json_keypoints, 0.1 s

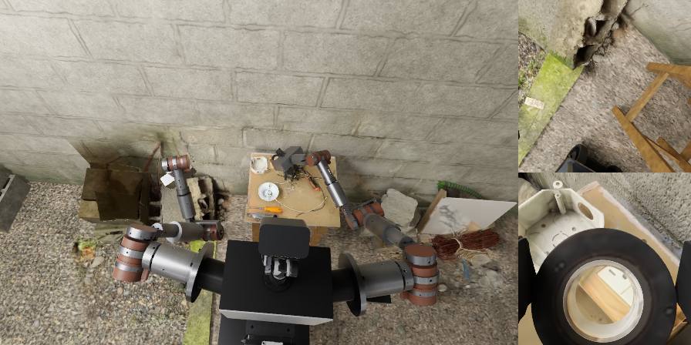R 635 0 128, 47 51 -72, 76 -65 4, 58. L 463 443 140, 29 -1 -96, 62 -76 19, 72. Camera -196 47 1411, 50 3 -87, 7 -100 1
{"right": {"points": [578.3, -60.4, 214.2, 604.8, 25.8, 125.9, 664.5, -24.8, 129.1]}, "left": {"points": [427.8, 443.7, 255.1, 490.9, 407.8, 149.1, 434.1, 477.9, 131.4]}}

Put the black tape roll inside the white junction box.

{"right": {"points": [575.7, -4.7, 201.6, 619.5, 72.7, 118.8, 648.9, 48.6, 120.6]}, "left": {"points": [427.4, 441.6, 254.1, 490.5, 405.6, 148.1, 433.8, 475.8, 130.4]}}
